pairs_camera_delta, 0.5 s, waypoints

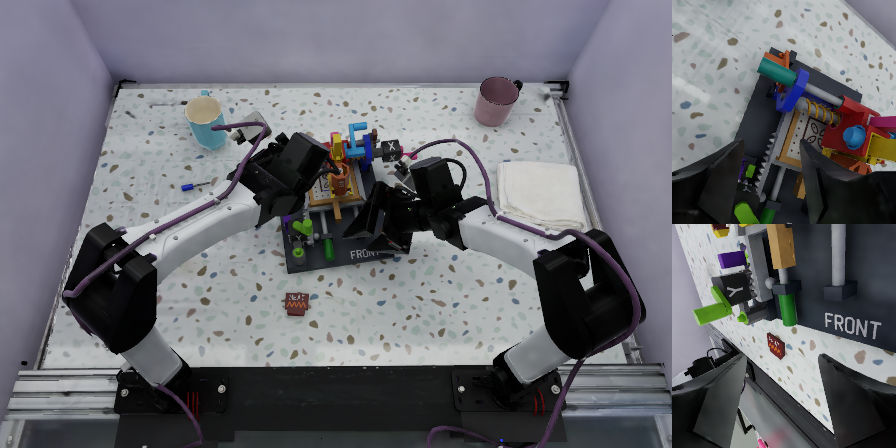R 47 27 963, -72 7 69, 66 39 65, 69. L -100 -93 957, -23 -40 89, 82 -57 -5, 51. Camera 949, 0 -48 -88

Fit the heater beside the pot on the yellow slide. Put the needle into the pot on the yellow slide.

R: position x=-41 y=+35 z=-14 rotation rx=+6.5 ry=+23.6 rz=-5.0 grip=+1 | L: position x=-71 y=+5 z=+31 rotation rx=-13.6 ry=+7.7 rz=-21.4 grip=+1
